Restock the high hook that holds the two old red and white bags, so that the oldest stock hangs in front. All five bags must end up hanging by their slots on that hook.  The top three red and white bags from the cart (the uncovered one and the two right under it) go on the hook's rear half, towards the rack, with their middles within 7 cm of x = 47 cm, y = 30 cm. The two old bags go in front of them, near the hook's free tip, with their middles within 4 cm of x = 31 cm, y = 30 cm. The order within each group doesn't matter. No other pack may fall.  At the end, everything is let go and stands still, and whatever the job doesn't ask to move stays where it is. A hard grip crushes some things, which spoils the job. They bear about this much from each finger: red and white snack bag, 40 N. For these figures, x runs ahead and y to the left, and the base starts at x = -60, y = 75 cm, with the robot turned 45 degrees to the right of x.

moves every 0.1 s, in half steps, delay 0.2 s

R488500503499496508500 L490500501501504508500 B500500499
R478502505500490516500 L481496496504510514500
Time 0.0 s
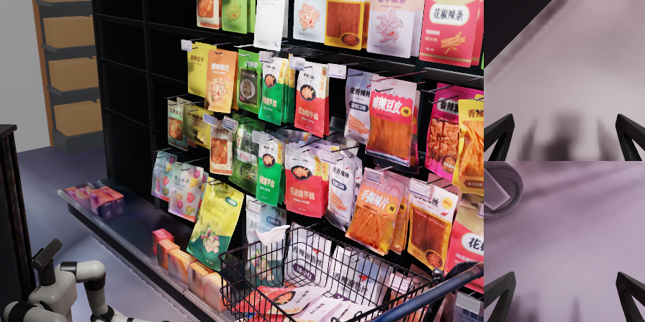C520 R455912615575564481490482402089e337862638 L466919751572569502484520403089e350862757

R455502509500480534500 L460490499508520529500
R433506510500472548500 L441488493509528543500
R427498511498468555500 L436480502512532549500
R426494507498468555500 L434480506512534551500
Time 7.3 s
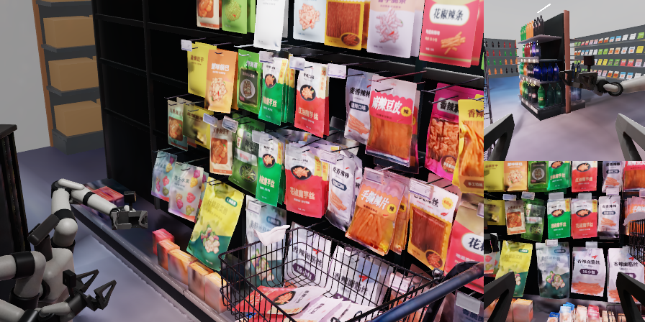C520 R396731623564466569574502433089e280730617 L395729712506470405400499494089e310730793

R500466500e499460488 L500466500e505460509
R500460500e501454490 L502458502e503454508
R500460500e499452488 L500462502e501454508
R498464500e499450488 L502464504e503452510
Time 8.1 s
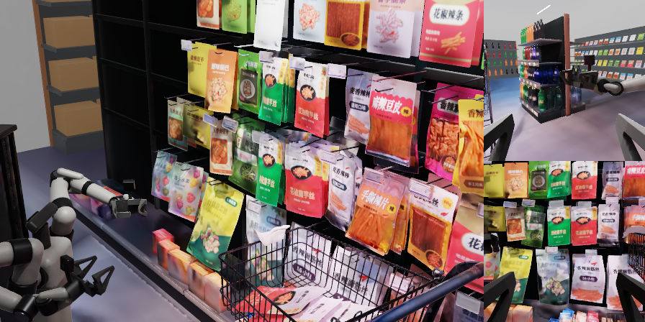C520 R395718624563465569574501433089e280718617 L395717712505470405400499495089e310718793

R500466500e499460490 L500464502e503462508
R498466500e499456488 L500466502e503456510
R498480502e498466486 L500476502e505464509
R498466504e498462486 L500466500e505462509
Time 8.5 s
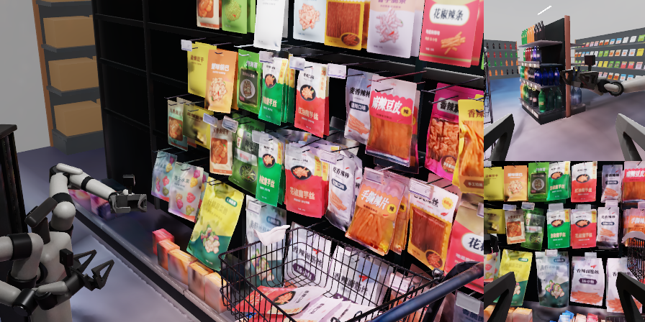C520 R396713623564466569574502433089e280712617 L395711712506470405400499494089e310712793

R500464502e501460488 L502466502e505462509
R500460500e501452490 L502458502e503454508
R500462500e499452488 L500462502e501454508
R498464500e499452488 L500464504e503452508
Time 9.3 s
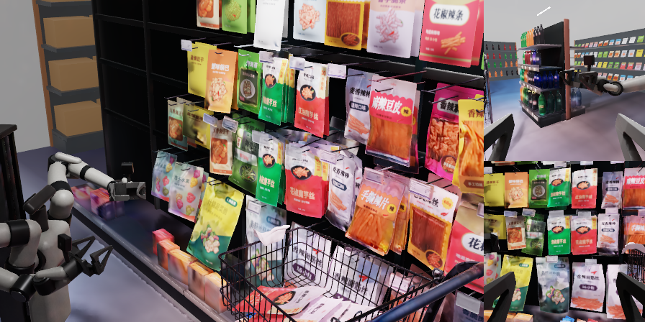C520 R395700624563466569574501433089e280700617 L395699712505470405400499494089e310700793

R500464500e501460490 L500466502e503462508
R498466500e499456488 L500468504e503456510
R498480502e498466486 L500476502e503464510
R500466504e500462486 L500464500e505462509
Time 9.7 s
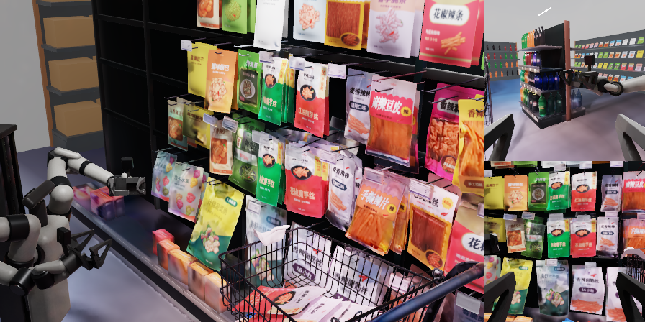C520 R396695623564466569574502433089e280695617 L395694712506470405400499494089e310695793

R500464500e501460488 L500466500e505462509
R500460500e499454490 L500458502e503454508
R498462500e499452490 L500462502e503454508
R498464500e499450488 L502462504e503450510
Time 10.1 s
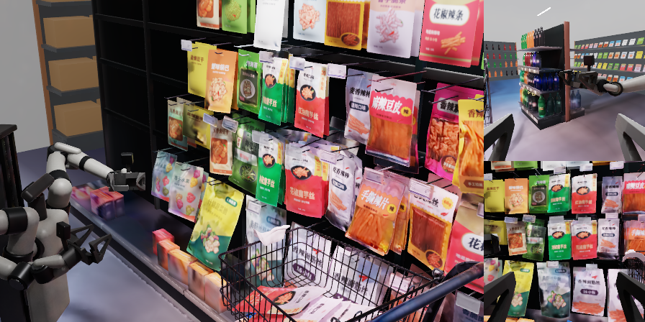C520 R396688624563466570574499433089e280689616 L395687711504470405400501495089e310689793

R500452504e501450488 L500452500e503450508
R498458502e499452488 L500462502e503452508
R500480500e498464486 L502478504e503464510
R500470504e501462488 L500466502e503464508
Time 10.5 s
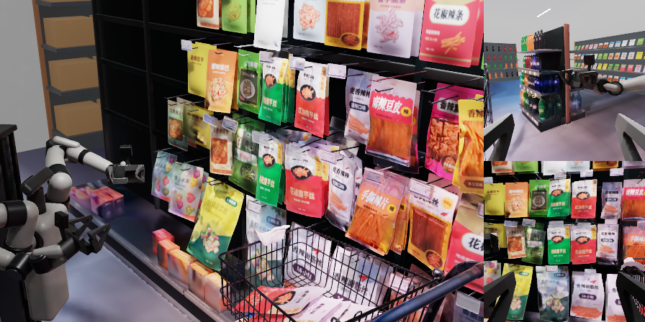C520 R395683623563466569574501433089e280683617 L395682712506470405400499494089e310683793

R500466502e499460490 L500464502e503462508
R498478500e499466488 L502478504e503466510
R498490500e498476486 L500488502e505476511
R498494502e498486486 L500494502e503486510
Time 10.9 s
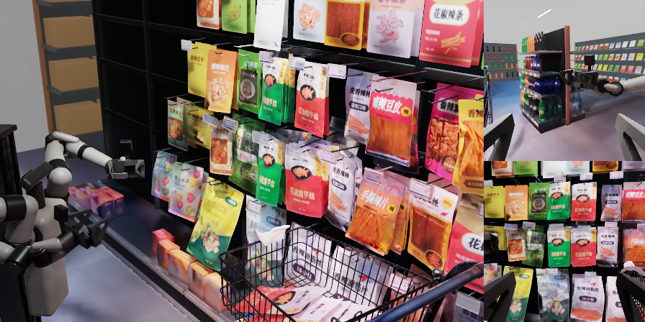C520 R396677624563466569574500433089e280678617 L395676712505470405400500494089e310678793

Re498490486 Le503490512
Re498490486 Le503490512
Re498490486 Le503490510
Re498490486 Le503490512
Re498490486 Le505492511
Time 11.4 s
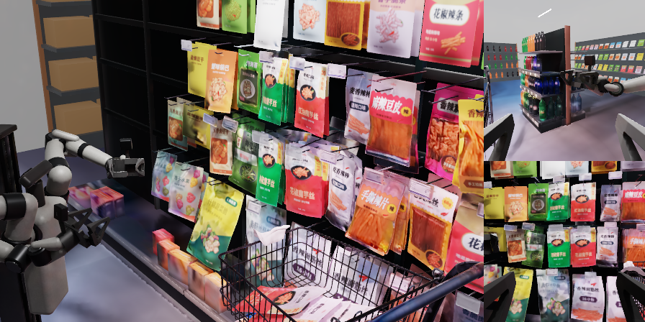C520 R396677624563466570574500433089e280677617 L395675712505471405400501494089e310677793

Re498490486 Le505492511
Re498490486 Le505492511
R500484500e500484500 L500484500e498484500
R500468500e500470500 L500470500e498470500
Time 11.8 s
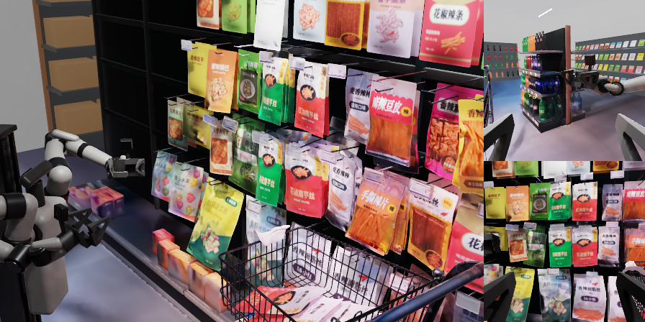C520 R395677624563466570575500434089e280676617 L395675712505471405400501494089e310676793

R498464500e498460498 L500466500e498460502
R500472500e499458492 L502472502e503456508
R500464500e499452488 L502462500e505450509
R502452504e499450490 L500452500e503450508
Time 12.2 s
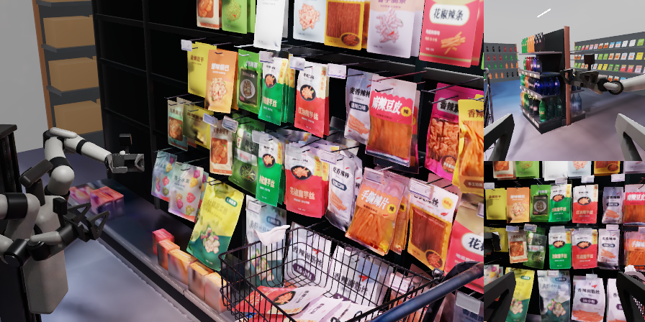C520 R395672623563466570574501433089e280672618 L395671712505471404400500494089e309672792

R502448498e499450494 L502448500e503452506
R502456496e499454492 L502456502e503454508
R502462498e499452490 L502460500e505452509
R502450502e499450492 L502450498e505450507
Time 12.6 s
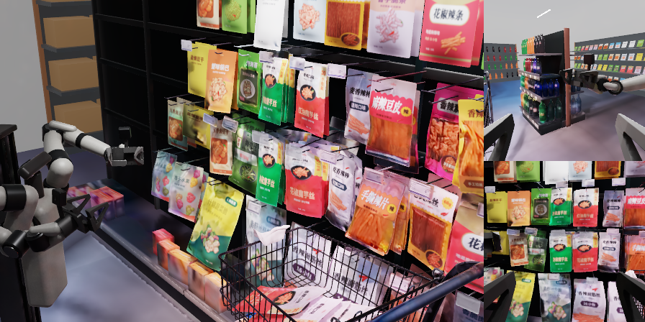C520 R395666624563466570575502434089e280665618 L395664712505471404400500495089e309665792

R500454498e497452492 L502458500e505452507
R500462498e497452490 L502462502e503452510
R502452502e499450492 L500452500e503450508
R500454500e499452490 L500456500e505452509
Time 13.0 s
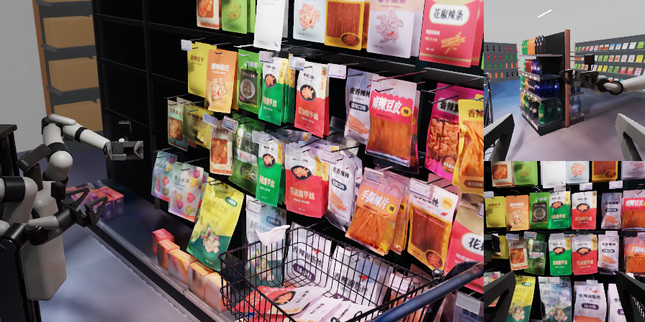C520 R396658624563467570575501434089e280658618 L395656712505471404400500495089e309658792

R500460500e497450490 L500460500e505450509
R500454504e499450490 L500450498e505450509
R502448500e499452492 L502450500e505450507
R502456498e499454492 L502458502e505454507
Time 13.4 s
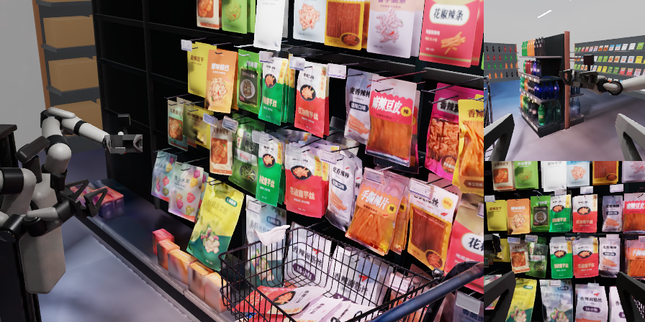C520 R395651624562467571575500434089e280651618 L395649712504471404400501495089e309651792

R502460498e499452490 L502460500e505452507
R502452500e499450492 L500450498e505450507
R500454498e497452492 L502458500e505452507
R500460498e499452490 L502460502e505452509
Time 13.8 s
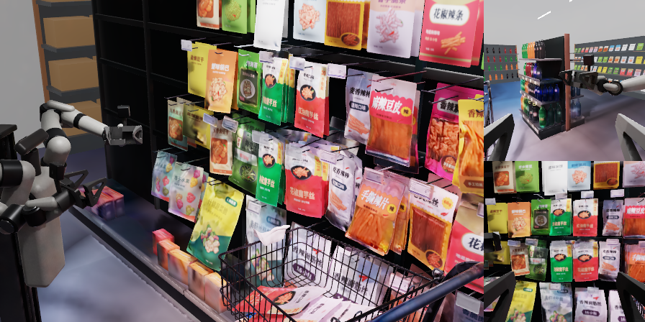C520 R395643624562467571575499434089e281644618 L395641712504471404400502495089e309644792

R502454502e499450490 L500452500e505450507
R500454500e499452490 L500456500e505452509
R500460500e499450488 L500460500e505450509
R502454502e501450490 L500450498e505450509
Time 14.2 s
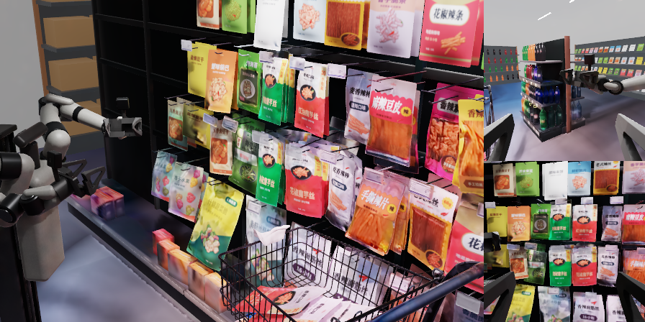C520 R395637623563466570575501433089e280637618 L395636712506471404400500494089e309637792

R502448498e499450492 L504450500e505452507
R502456498e499454492 L504458500e505454507
R500462498e499452490 L502460500e505452507
R502452502e499450492 L502450500e503450506
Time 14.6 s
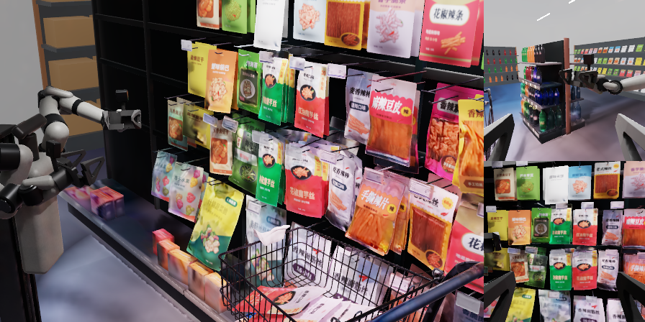C520 R395630624563466570575502434089e280630618 L395629712505471404400500495089e309630792

R500454498e497452492 L502458502e503452508
R500460500e499452490 L502462502e505452509
R502452502e499450490 L500452498e503450508
R500454500e499452490 L500456500e505452509
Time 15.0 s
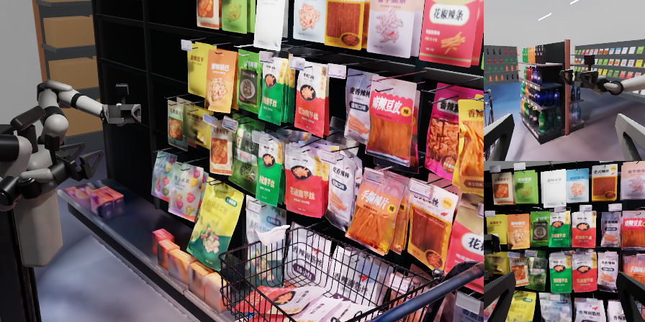C520 R396623624563467570575501434089e280623618 L395621712505471404400500495089e309623792

R500460500e499450488 L500460500e505450509
R500452502e499450490 L500450498e505450509
R502448498e499452492 L502450500e505452507
R502456498e499454492 L504458502e505454507
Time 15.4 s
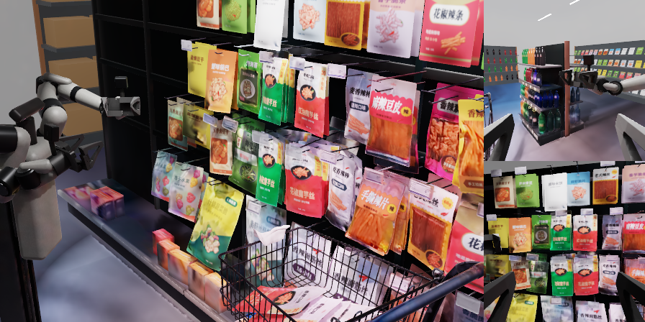C520 R395616624562467571575500434089e280616618 L395614712504471404400501495089e309616792

R502462498e499452490 L502460500e505450507
R502452500e499450492 L502450498e505450507
R500456498e497456492 L502462500e503456508
R500478498e499468490 L502476502e505468509
